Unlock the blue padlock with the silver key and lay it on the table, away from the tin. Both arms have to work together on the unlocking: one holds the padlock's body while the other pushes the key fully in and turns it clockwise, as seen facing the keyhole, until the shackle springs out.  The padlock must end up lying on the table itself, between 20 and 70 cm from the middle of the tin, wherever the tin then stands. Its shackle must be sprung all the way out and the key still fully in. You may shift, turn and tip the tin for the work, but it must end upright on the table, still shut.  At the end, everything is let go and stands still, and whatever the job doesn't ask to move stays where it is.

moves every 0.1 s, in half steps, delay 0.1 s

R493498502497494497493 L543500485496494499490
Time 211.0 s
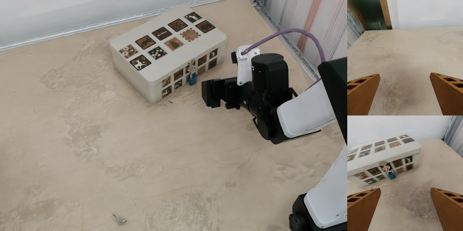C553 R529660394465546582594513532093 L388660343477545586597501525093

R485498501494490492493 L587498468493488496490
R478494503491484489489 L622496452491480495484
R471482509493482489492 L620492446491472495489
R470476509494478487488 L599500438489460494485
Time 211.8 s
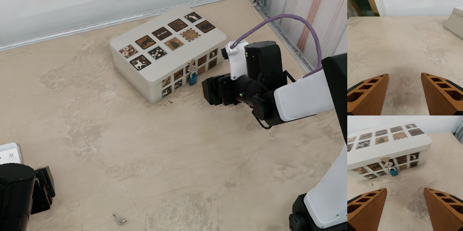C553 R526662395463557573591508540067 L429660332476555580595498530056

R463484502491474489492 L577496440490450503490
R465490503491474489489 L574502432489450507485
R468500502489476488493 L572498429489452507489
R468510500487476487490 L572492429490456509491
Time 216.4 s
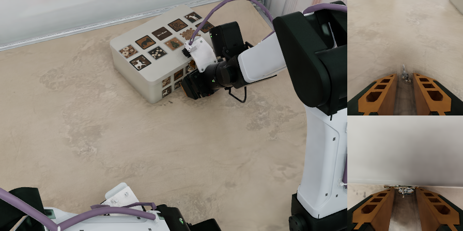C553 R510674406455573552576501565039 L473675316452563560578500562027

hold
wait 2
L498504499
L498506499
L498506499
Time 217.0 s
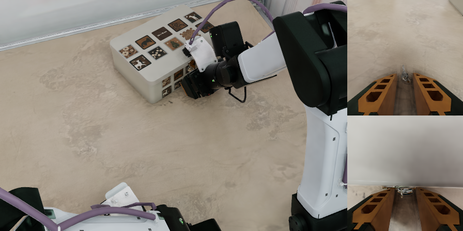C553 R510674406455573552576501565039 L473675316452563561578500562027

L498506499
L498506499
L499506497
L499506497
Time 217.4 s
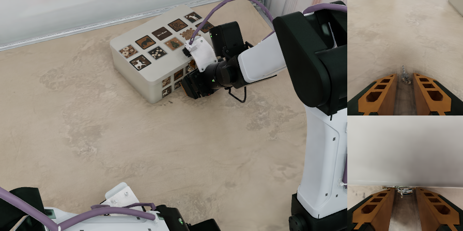C553 R510674406455573552576501565039 L473675316452563561579500562027

L501506498
L501506498
L501506498
L501506498
L501504498
R500500500500498500494 L501504498498500499494
R500500500500498500494 L501504498498500499494
R500500500500500500489 L501504496498500499489
R500500500500498500489 L501504496498500499489
R500500500500500500489 L501506496498500499491
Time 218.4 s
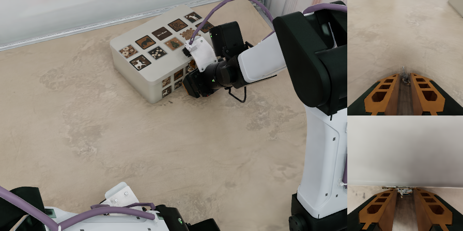C553 R510674406455572552576501565027 L472675316452562562579500562016

R500500500500500500489 L502504494497500497493
R500500500500500500489 L502504494497500497495
R500500500500500500494 L502504494496500499495
R500500500500500500494 L502504494496500499504
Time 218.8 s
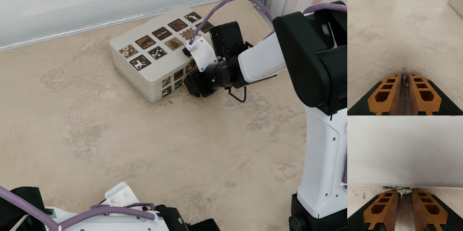C553 R510674406455572552576501565022 L472675316451562562579500562013

R500500500500500500494 L502504494
R500500500500500500504 L502504494
L502504494
L502504494
L502504494
L502504494
L502504494
L502506494
R511494487 L513472481490504499500
R522490474497500501500 L526442467484510499500
R531476460488504504500 L529426465471524499500
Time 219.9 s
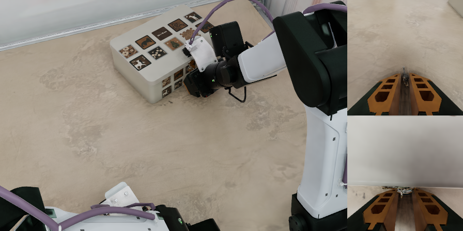C553 R510674406455572552576501565023 L472675316451562561579501562013

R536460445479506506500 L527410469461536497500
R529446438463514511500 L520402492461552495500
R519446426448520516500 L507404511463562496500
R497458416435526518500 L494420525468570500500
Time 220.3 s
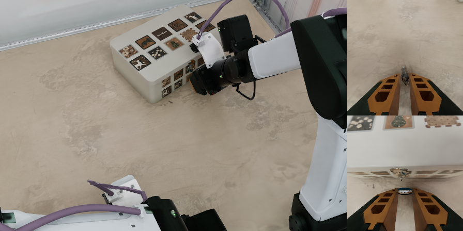C553 R514668402455575548578507562023 L476668313461574555587510548013

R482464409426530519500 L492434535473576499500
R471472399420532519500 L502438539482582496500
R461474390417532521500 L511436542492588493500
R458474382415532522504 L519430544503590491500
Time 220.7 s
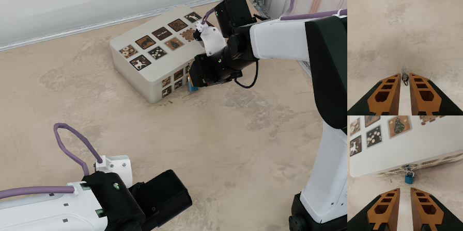C553 R511661395454582533584530544017 L470663317476583550597518516013

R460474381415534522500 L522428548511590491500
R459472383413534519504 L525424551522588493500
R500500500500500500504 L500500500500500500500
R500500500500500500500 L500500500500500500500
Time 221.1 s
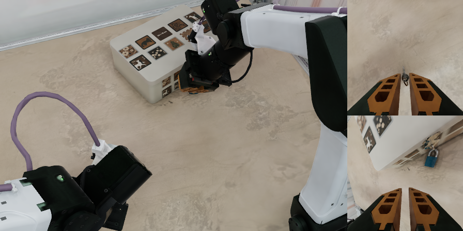C553 R504657384448584513585549520008 L466660321494586551596519481013

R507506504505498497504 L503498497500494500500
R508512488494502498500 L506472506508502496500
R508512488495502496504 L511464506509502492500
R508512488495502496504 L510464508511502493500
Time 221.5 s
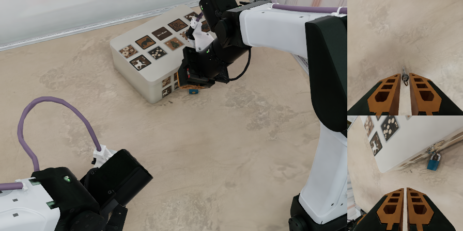C553 R503656386447583516584549523001 L465665320490587548596521482013

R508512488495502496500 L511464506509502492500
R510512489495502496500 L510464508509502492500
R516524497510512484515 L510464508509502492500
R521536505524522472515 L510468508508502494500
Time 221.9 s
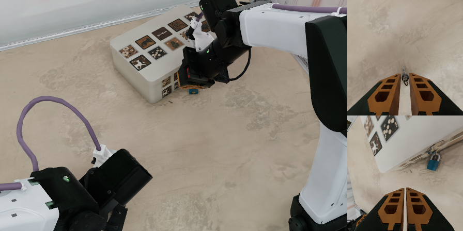C553 R504657386448584516585548523003 L465664320491587548596520482013

R526538515537530464525 L508476507508500496500
R519520530551534462516 L504486506
R520506547561538464520 L504490506
R526504555563540462512 L504492506
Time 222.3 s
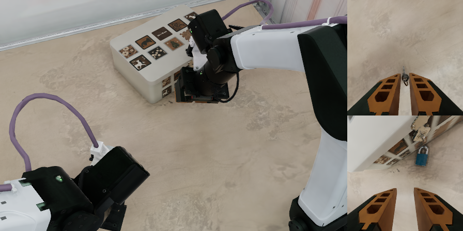C553 R507666384467589531594529518033 L466662320493586550597519482013

R530504555566542461506 L504492506
R532502555566544461500 L503494503
R525500544549534472500 L501496503
R522498535534524482500
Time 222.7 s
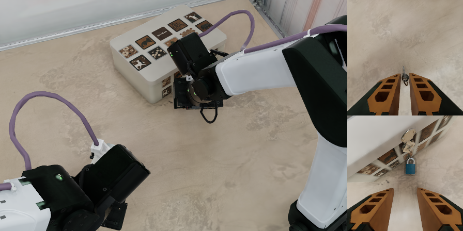C553 R509669389490581558599506509041 L466661321493586551597519482013

R520492523520516492500
R512494515512510496500
R509500505508508496500
R508504503506506496500
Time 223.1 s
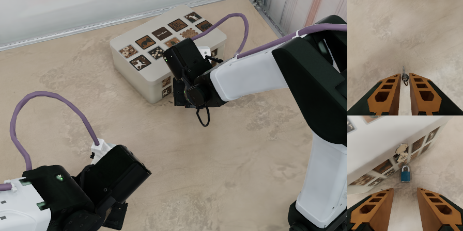C553 R511668393497575566600501503041 L466660321493585552596519482013

R506506500503504497500
R503508497
R499506496
R497504497
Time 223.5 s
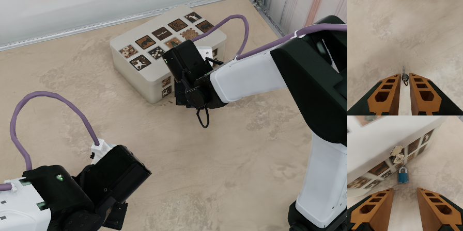C553 R512668393500574567600500501041 L466660321493585552596519482013

hold
hold
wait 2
R497506516500498500500
R493512527503496499500
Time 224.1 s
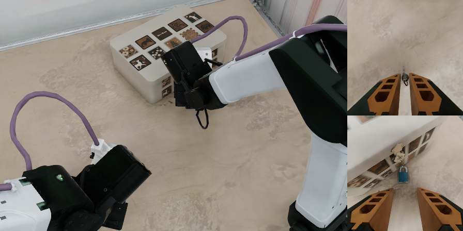C553 R512669393500574567600499501041 L466660321493585552597519482013

R490512535
R489502539504494501495
R488490542508494503495
R487484544507494504500
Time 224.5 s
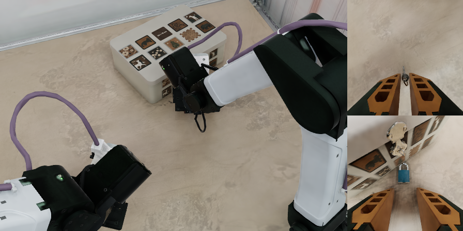C553 R511674394501575566600497502038 L466660321493585552597519482013

R489488539507494504500
R490492535505494504500
R491494533503494503500
R492498531501496503500
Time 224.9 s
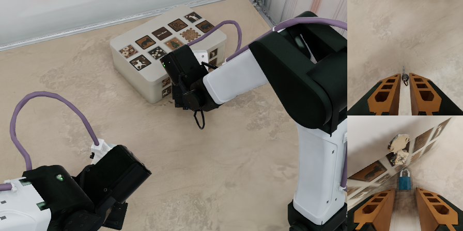C553 R511674397500573568600498502037 L466660321493585552597519482013

R494500525
R495500520
R497500514
R498500512
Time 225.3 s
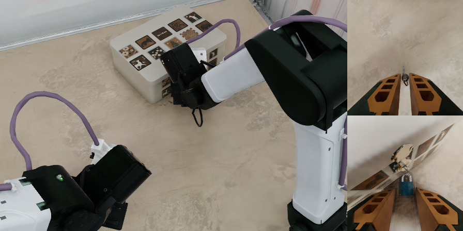C553 R510674399500572569600499502037 L466660321493585552597519482013

R499500510
R501500511
R499500508
R501500504
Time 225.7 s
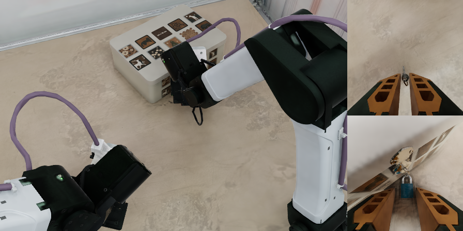C553 R510674400499572569600499503037 L466660321493585552597519482013

hold
hold
hold
hold
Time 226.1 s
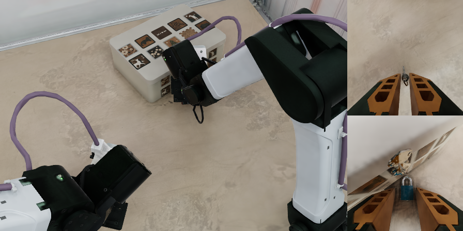C553 R510674401498573569600499504037 L466660321493585552597519482013

R503500499500500500493
R507500498500500500493
R507500498500500500486
R507500498500500500486
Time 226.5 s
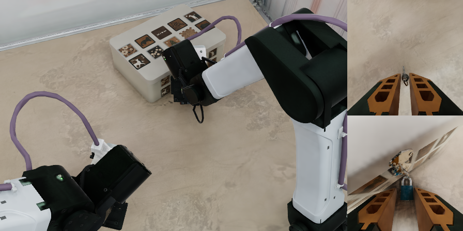C553 R510675401498573568600499504028 L466660321493585552597519482013

R507500498500500500486
R505500497500500500487
R505500497500500500493
R505500497500500500493
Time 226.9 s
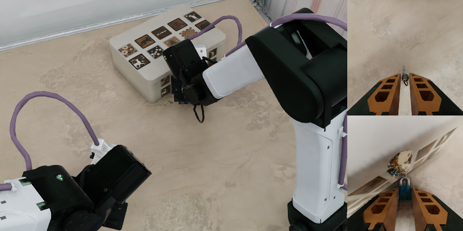C553 R510675401498573568600499505022 L466660321493585552597519482013

R505500497500500500493
R505500497
R504500495
R504500495
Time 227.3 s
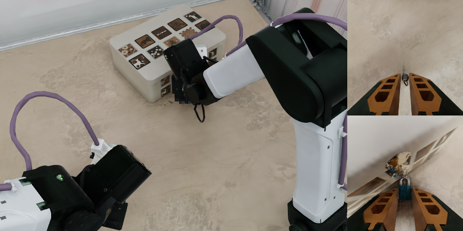C553 R510675402497573568600499505022 L466660321493585552597519482013

R504500495
R504500495
R504500495
R503500497
hold
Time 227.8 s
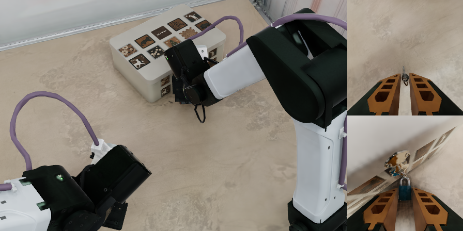C553 R510675401497573568600500505022 L466660321493585552597519482013

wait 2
R510494482500512500490
R520488467500522500490
R527486458501540498490
R524484460501552498490
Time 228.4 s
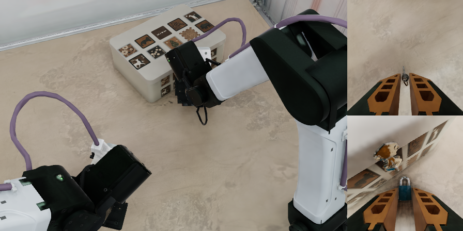C553 R513675399501574567600499500022 L466660321493585552597519482013

R520482465504560499490
R522482467504566501490
R525482470506570500490
R524484474509572499490
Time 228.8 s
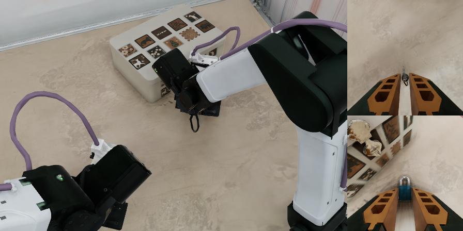C553 R516674391518575563597497475022 L466660321493585552597519482013

R525492470510572497490
R529500465506572494490
R529502463506564494490
R526504467507556492490
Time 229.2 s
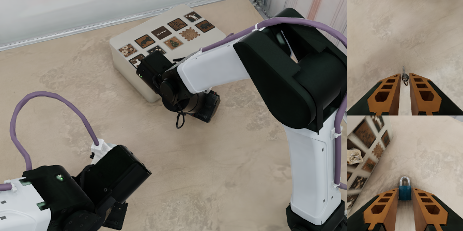C553 R518673388534575556586499448022 L466660321493585552597519482013

R522508472508542490490
R515510480506528489490
R508506490508516490490
R501500496505510491490
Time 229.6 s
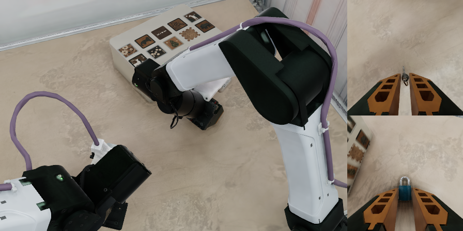C553 R522674383547575547571499430022 L466660321493585552597519482013

R498500499503506491490
R498500499503502491490
R496500501503500491490
R496500501503500491490
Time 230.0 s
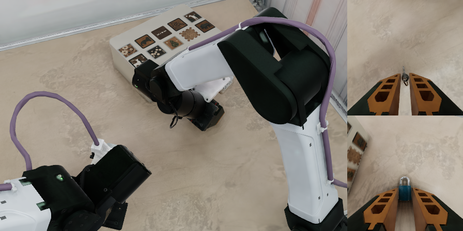C553 R522674383548575546569500427022 L466660321493585552597519482013

R497500501501500492490
hold
hold
hold
